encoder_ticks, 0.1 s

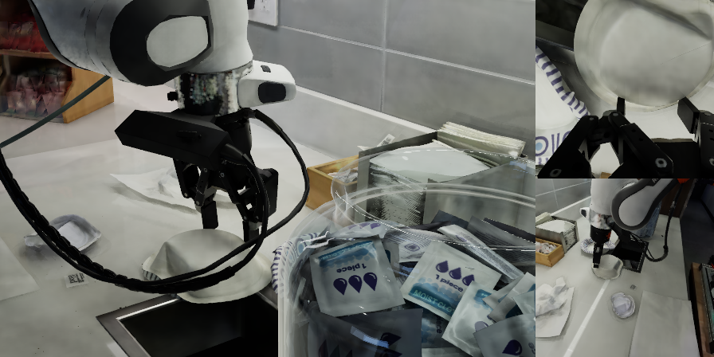R joints 6 19 6 -123 -2 151 -11, 593 126 35, 12 5 -99, -38 93 0, 61. Camera 228 -569 406, 48 80 -36, 86 -52 0
2112,2267,2113,653,2031,3762,1928,61

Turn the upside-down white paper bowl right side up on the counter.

2113,2271,2113,660,2030,3760,1928,62
